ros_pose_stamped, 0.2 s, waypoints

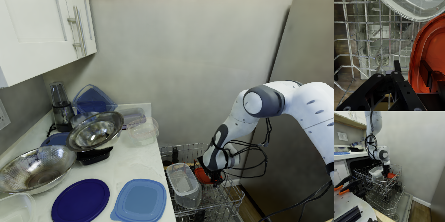R 522 30 -262, -3 0 -100, 100 -8 -3, 33. Camera -81 528 551, 87 -27 -42, -29 -96 2
pose: {position: {x: 0.5216, y: 0.0304, z: -0.2620}, orientation: {x: -0.735, y: -0.678, z: 0.009, w: 0.009}}
gripper: {position: 0.0334}

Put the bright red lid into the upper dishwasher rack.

pose: {position: {x: 0.5162, y: 0.0376, z: -0.2288}, orientation: {x: -0.727, y: -0.686, z: 0.010, w: 0.009}}
gripper: {position: 0.0328}
